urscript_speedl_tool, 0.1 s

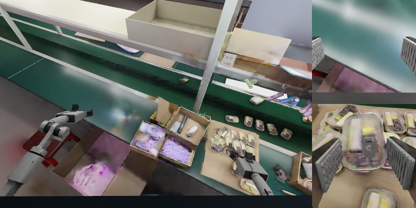R 452 793 321, 17 58 80, 98 0 -21, 48. L -434 721 545, 0 67 74, 100 3 -2, 81. Base. Camera 882, 0 77 64, 100 0 0

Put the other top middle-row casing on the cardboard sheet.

speedl(in_tool([-0.052, -0.058, -0.010, -0.23, 0.17, 0.21]), a=5) # right
rq_move(137) # right
speedl(in_tool([0.000, 0.000, 0.000, 0.00, 0.00, 0.00]), a=5) # left
rq_move(0) # left
set_base([0.000, 0.000, 0.00])
